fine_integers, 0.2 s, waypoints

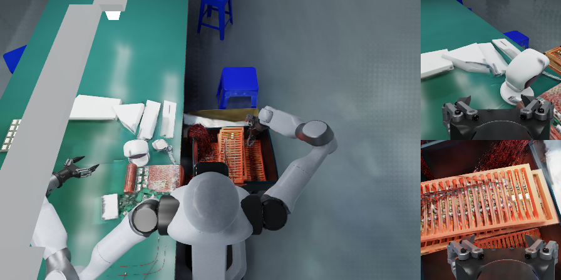R 522 -233 -34, 3 24 -97, 98 -22 -3, 90. L 289 565 209, 70 -40 -59, -47 -88 3, 90. Camera -143 10 1265, 46 -1 -89, -1 -100 1
52177,-23306,-3381,-23115,-18421,-2611,8980,28927,56520,20889,25282,-6159,12667,8980

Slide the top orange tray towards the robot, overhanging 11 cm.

53547,-21616,-4963,-22803,-19735,-2051,8980,28927,56520,20889,25282,-6159,12667,8980
